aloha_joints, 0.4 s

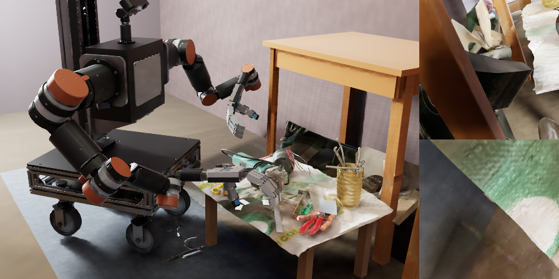R joints 137 -87 -10 51 -57 -69 -63, 569 -212 34, 24 -14 -96, -83 48 -28, 134, tips -101 -38 149, -160 -196 130, -129 -211 129, -102 -232 126. L joints -94 -52 -124 93 -101 -128 -27, 399 485 125, 94 3 -33, 2 -100 -2, 145, tips -104 35 147, -157 205 127, -127 222 126, -95 235 127. Camera 991 -1738 854, -32 88 -34, 94 34 0
[-1.647, -0.900, -2.159, 1.618, -1.755, -2.239, -0.470, 1.00, -0.104, 0.035, 0.147, -0.157, 0.205, 0.127, -0.127, 0.222, 0.126, -0.095, 0.235, 0.127, 2.385, -1.522, -0.167, 0.887, -0.990, -1.207, -1.098, 0.94, -0.101, -0.038, 0.149, -0.160, -0.196, 0.130, -0.129, -0.211, 0.129, -0.102, -0.232, 0.126]

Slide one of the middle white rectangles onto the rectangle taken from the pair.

[-1.647, -0.900, -2.159, 1.618, -1.755, -2.239, -0.470, 1.00, -0.104, 0.035, 0.147, -0.157, 0.205, 0.127, -0.127, 0.222, 0.126, -0.095, 0.234, 0.127, 2.395, -1.339, -0.143, 1.093, -1.067, -1.145, -1.091, 0.95, -0.101, -0.038, 0.149, -0.160, -0.196, 0.130, -0.129, -0.211, 0.129, -0.102, -0.232, 0.126]
